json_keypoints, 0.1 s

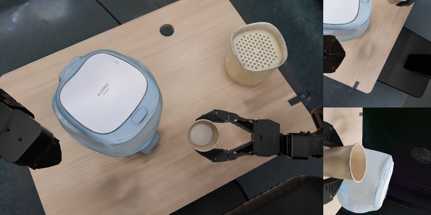R 260 -119 167, 52 83 -19, 84 -47 26, 59. L 318 163 324, -21 -11 -97, -45 89 0, 0. Camera 157 30 835, 29 -15 -95, -45 -89 0
{"right": {"points": [196.9, -218.1, 189.7, 226.2, -99.8, 156.5, 293.2, -137.3, 176.9]}, "left": {"points": [343.3, 175.9, 440.9, 313.4, 171.6, 324.4, 322.4, 153.8, 324.4]}}

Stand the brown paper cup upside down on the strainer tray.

{"right": {"points": [203.3, -228.8, 197.0, 237.0, -113.4, 160.1, 299.0, -147.9, 186.2]}, "left": {"points": [343.3, 175.8, 440.9, 313.3, 171.5, 324.4, 322.3, 153.7, 324.4]}}
